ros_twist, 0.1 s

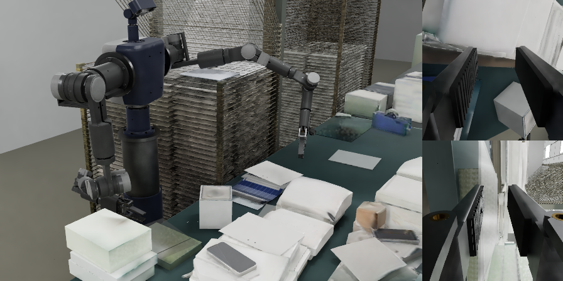R 136 -261 45, 98 -16 -10, 10 -5 99, 21. L 678 197 215, 6 -70 -71, 6 -71 70, 32. Camera 943 -1677 951, -32 88 -34, 94 34 0

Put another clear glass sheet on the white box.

right_twist: {linear: {x: -0.043, y: -0.041, z: -0.013}, angular: {x: 0.01, y: -0.06, z: 0.03}}
right_gripper: {position: 0.022}
left_twist: {linear: {x: 0.000, y: 0.000, z: 0.000}, angular: {x: 0.00, y: 0.00, z: 0.00}}
left_gripper: {position: 0.033}
